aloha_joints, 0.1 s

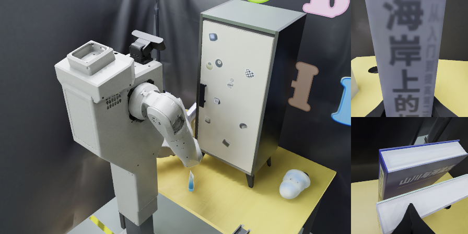R joints -25 -3 52 82 10 -32 27, 555 284 260, 39 73 -56, 92 -28 27, 0. L joints -2 3 -24 -70 2 -23 -35, 594 116 114, 98 21 1, 21 -98 0, 34. Camera -845 -986 1461, 63 53 -56, 64 -77 0
[-0.037, 0.059, -0.413, -1.221, 0.043, -0.410, -0.615, 0.38, -0.429, -0.048, 0.901, 1.431, 0.173, -0.561, 0.475, 0.00]

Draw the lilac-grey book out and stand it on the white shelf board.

[-0.037, 0.059, -0.413, -1.221, 0.043, -0.410, -0.615, 0.00, -0.424, -0.052, 0.907, 1.422, 0.174, -0.569, 0.480, 0.00]
